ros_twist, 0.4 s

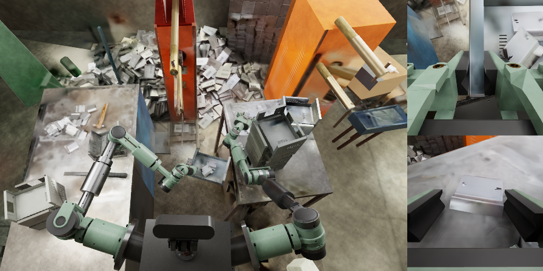R 826 -342 12, 73 -39 -56, -46 -89 0, 67. L 411 27 85, 44 -12 -89, -26 -97 0, 12. Camera -104 -48 1385, 49 1 -87, 3 -100 1

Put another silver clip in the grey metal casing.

right_twist: {linear: {x: 0.001, y: 0.007, z: 0.002}, angular: {x: 0.00, y: -0.01, z: 0.02}}
right_gripper: {position: 0.058}
left_twist: {linear: {x: 0.000, y: 0.000, z: 0.000}, angular: {x: 0.00, y: 0.00, z: 0.00}}
left_gripper: {position: 0.000}
